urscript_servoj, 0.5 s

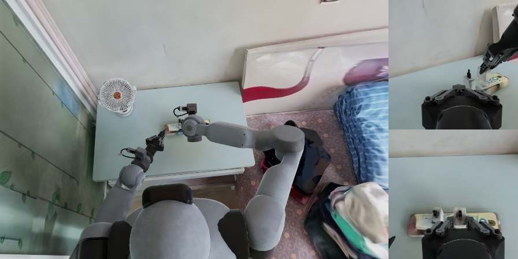R joints 9 59 -62 95 124 -14 64, 574 -64 75, 53 1 -85, 0 -100 -1, 25. L joints 67 -64 -8 -107 -20 19 1, 528 63 96, 82 -47 -32, -50 -87 0, 0. Camera -45 -48 1268, 43 -2 -90, -9 -100 -2
servoj([0.1494, 1.0291, -1.0823, 1.6635, 2.1727, -0.2391, 1.1091]) # right
rq_move(185) # right
servoj([1.1639, -1.1139, -0.1340, -1.8605, -0.3449, 0.3328, 0.0195]) # left
rq_move(255) # left

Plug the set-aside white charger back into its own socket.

servoj([0.1408, 1.0505, -1.0890, 1.6253, 2.1598, -0.2402, 1.0894]) # right
rq_move(255) # right
